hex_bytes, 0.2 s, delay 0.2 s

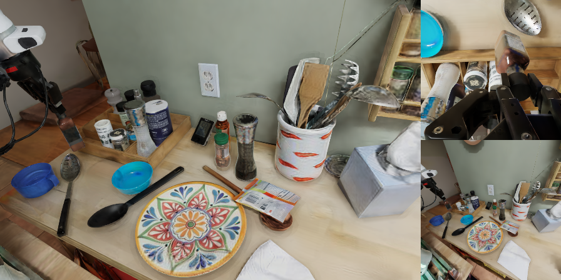R -447 306 622, 12 97 20, -88 1 48, 27. Camera 535, -5 58 81, 100 8 0

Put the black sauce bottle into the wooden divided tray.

7018978427D4801719FFF
